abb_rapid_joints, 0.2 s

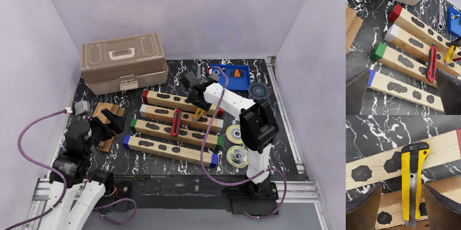R joints 36 111 88 -48 31 62, 381 -100 103, 53 -25 -81, -50 -87 -6, 59. L joints -14 23 43 -41 -5 -36, 198 250 253, 92 -14 -36, 7 -85 52, 91. Camera -179 11 947, 51 2 -86, 1 -100 -2
T_ROB_R: MoveAbsJ [36.5,111.4,88.3,-48.2,30.5,62.3], vmax, fine, tool0;
T_ROB_R: g_MoveTo 59.2;
T_ROB_L: MoveAbsJ [-14.0,22.9,42.9,-41.4,-4.6,-35.6], vmax, fine, tool0;
T_ROB_L: g_MoveTo 91.3;

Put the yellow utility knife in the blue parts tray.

T_ROB_R: MoveAbsJ [36.4,113.1,85.6,-47.1,30.5,62.1], vmax, fine, tool0;
T_ROB_R: g_MoveTo 60.0;
T_ROB_L: g_MoveTo 91.4;
